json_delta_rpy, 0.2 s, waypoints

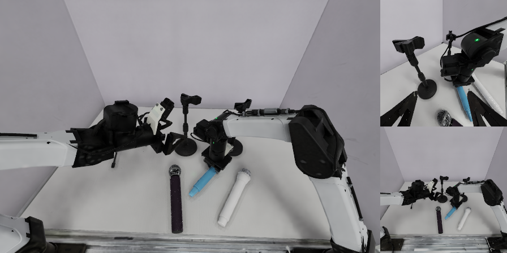R 303 -99 20, 2 -4 -100, 67 75 -2, 34. L 299 55 235, 59 -74 -33, -78 -62 0, 89. Camera -90 6 592, 76 0 -65, 2 -100 1

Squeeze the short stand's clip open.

{"right": {"position": {"x": -4.5, "y": -12.4, "z": 52.3}, "rotation": {"roll": 0.3, "pitch": -2.2, "yaw": 2.7}, "grip": 0.00}}
